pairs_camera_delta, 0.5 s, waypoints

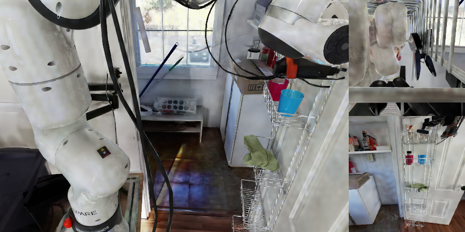R 351 -263 687, 16 -41 90, -99 -5 15, 61. Camera 669, 1 -84 -54

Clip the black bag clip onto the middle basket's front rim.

position x=+5 y=+2 z=+3 rotation rx=-1.1 ry=+1.2 rz=+0.8 grip=-1
